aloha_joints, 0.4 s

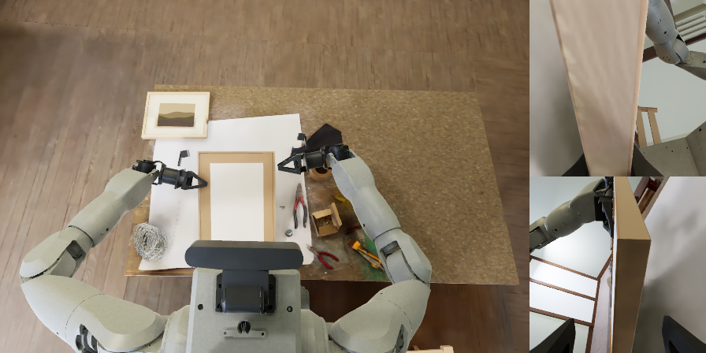R joints -27 -37 41 77 -57 -54 70, 545 -74 146, -20 97 -10, 44 0 -90, 57. L joints 32 56 -61 -80 74 39 73, 481 195 116, -16 -98 -9, -41 -2 91, 16. Camera 75 -28 1284, 35 1 -94, 4 -100 0
[0.562, 0.974, -1.067, -1.404, 1.294, 0.687, 1.266, 0.18, -0.473, -0.643, 0.714, 1.341, -0.999, -0.943, 1.222, 0.64]

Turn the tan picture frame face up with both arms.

[0.562, 0.974, -1.067, -1.404, 1.294, 0.687, 1.266, 0.00, -0.512, -0.664, 0.812, 1.360, -1.119, -0.903, 1.139, 0.66]
